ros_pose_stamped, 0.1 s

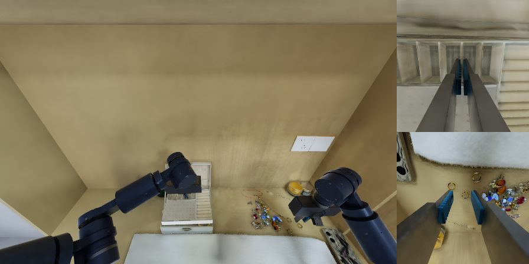R 449 -453 74, 9 0 -100, 0 100 0, 28. L 554 59 81, 17 -7 -98, 0 -100 7, 3. Base. Camera 145 1 716, 85 0 -52, 0 -100 0
right_pose: {position: {x: 0.4495, y: -0.4531, z: 0.0738}, orientation: {x: 0.001, y: 0.999, z: 0.002, w: 0.043}}
right_gripper: {position: 0.0285}
left_pose: {position: {x: 0.5543, y: 0.0587, z: 0.0810}, orientation: {x: 0.996, y: 0.001, z: 0.087, w: 0.034}}
left_gripper: {position: 0.0032}
base: {forward: 0.0000, left: 0.0000, turn_left: 0.000}

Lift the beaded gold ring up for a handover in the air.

right_pose: {position: {x: 0.4496, y: -0.4549, z: 0.0739}, orientation: {x: -0.001, y: 0.999, z: 0.001, w: 0.043}}
right_gripper: {position: 0.0281}
left_pose: {position: {x: 0.5569, y: 0.0619, z: 0.0798}, orientation: {x: 0.996, y: 0.001, z: 0.086, w: 0.034}}
left_gripper: {position: 0.0000}
